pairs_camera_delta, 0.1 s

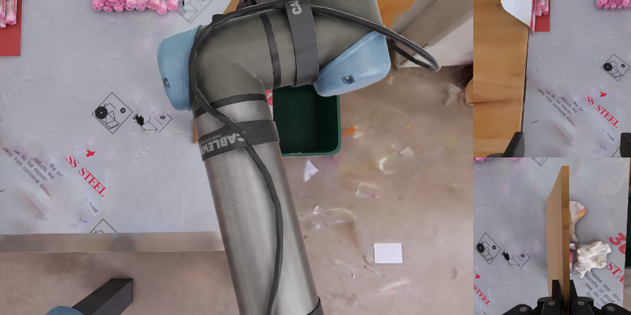R 3 -197 577, -29 8 96, 96 2 28, 8. L -567 103 457, 2 -41 91, 100 -3 -3, 88. Camera 1320, -3 -7 -100

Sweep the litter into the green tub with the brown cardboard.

R: position x=+29 y=-2 z=-2 rotation rx=+0.1 ry=+0.3 rz=-0.8 grip=-7
